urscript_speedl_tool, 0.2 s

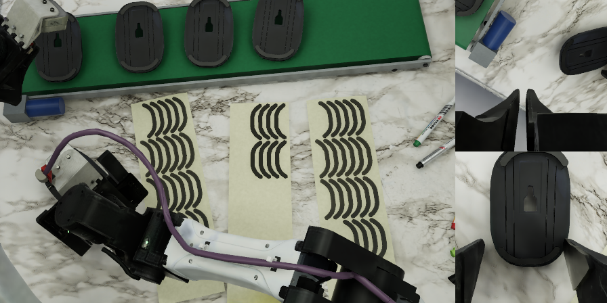R -295 819 261, -64 50 59, 68 0 74, 87. L -387 692 397, 19 97 15, 67 -1 -74, 9. Camera 852, -9 92 38, 100 9 0

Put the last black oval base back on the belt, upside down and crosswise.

speedl(in_tool([0.000, -0.002, 0.000, 0.00, 0.00, 0.00]), a=5) # right
rq_move(1) # right
speedl(in_tool([0.001, -0.002, 0.000, 0.01, 0.01, 0.00]), a=5) # left
rq_move(227) # left
